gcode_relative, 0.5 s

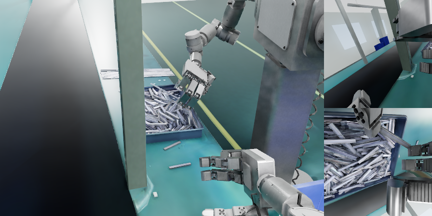R 324 -138 120, 36 12 -93, -56 -77 -32, 66, tips -58 -53 144, -82 -138 145, -48 -139 137, -5 -90 64. L 368 430 209, 94 1 -33, 1 -100 1, 128, tips -61 47 147, -94 190 126, -73 218 119, -11 105 32. Camera 510 944 710, -7 -87 -49, -100 8 0

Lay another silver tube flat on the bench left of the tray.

T1 G91 G1 X24.4 Y140.9 Z-28.7 A0.1 B21.1 C-30.3 S64.9
T2 G91 G1 X0.0 Y0.0 Z0.0 A0.0 B0.0 C0.0 S128.2
